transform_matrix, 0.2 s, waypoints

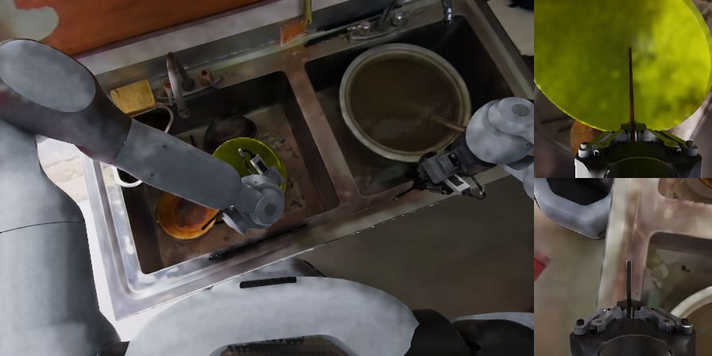R 279 -366 44, -2 5 -100, 92 39 0, 6. L 304 81 -54, 20 25 -95, -77 -55 -31, 6. Camera 117 0 814, 27 -3 -96, -11 -99 0
right matrix: -0.385 0.923 -0.019 0.279 0.921 0.385 0.053 -0.366 0.056 0.003 -0.998 0.044; gripper: 0.006
left matrix: 0.602 -0.774 0.196 0.304 -0.793 -0.554 0.253 0.081 -0.087 -0.308 -0.947 -0.054; gripper: 0.006

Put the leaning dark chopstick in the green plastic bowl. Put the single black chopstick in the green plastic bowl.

right matrix: -0.424 0.905 -0.027 0.277 0.901 0.425 0.089 -0.343 0.092 0.013 -0.996 0.053; gripper: 0.000
left matrix: 0.604 -0.774 0.190 0.305 -0.791 -0.554 0.258 0.077 -0.095 -0.306 -0.947 -0.071; gripper: 0.000
